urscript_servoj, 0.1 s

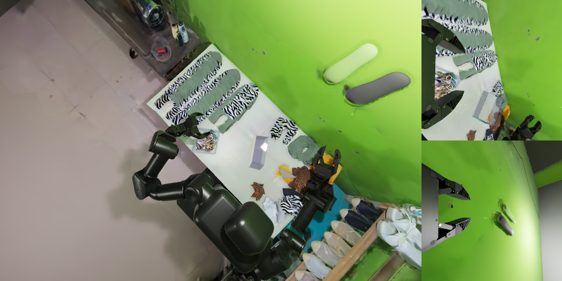R joints -29 -25 21 -87 10 -30 7, 593 -86 346, 61 63 47, 18 -69 70, 51. L joints 50 28 84 -147 48 60 -53, 260 438 217, 75 -32 -58, -38 -93 2, 94. Camera 134 285 1318, 6 7 -100, 72 -69 0
servoj([-0.5144, -0.4381, 0.3748, -1.5151, 0.1761, -0.5160, 0.1162]) # right
rq_move(118) # right
servoj([0.8743, 0.4876, 1.4626, -2.5704, 0.8438, 1.0554, -0.9237]) # left
rq_move(0) # left

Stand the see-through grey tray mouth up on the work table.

servoj([-0.6301, -0.4926, 0.4536, -1.2791, 0.2237, -0.8587, 0.1848]) # right
rq_move(119) # right
